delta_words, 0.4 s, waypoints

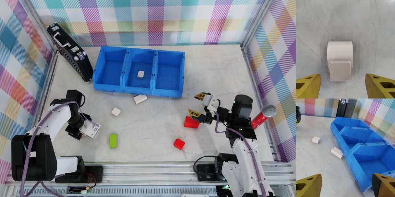R 170 742 396, -83 21 53, 46 -28 84, 59. L -321 904 351, 0 100 0, -40 0 -92, 52. Camera 950, -2 87 50, 100 2 0

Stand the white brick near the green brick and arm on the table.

R tipaway 0 close 1 L down 21 away 3 tipaway 0 open 1
